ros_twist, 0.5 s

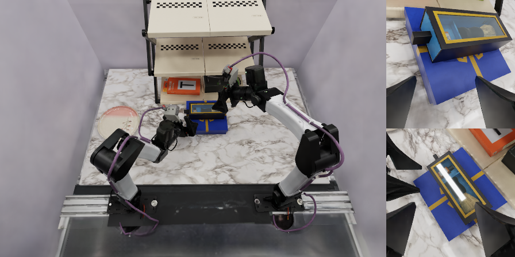R 390 -66 197, 41 77 -48, 83 -54 -15, 82. L 351 71 76, 85 -47 -24, -35 -84 43, 83. Camera -179 54 929, 51 -1 -86, -1 -100 0

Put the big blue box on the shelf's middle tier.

right_twist: {linear: {x: -0.059, y: -0.059, z: -0.113}, angular: {x: 0.47, y: 0.00, z: -0.69}}
right_gripper: {position: 0.083}
left_twist: {linear: {x: 0.002, y: 0.000, z: 0.003}, angular: {x: -0.01, y: -0.01, z: 0.01}}
left_gripper: {position: 0.083}
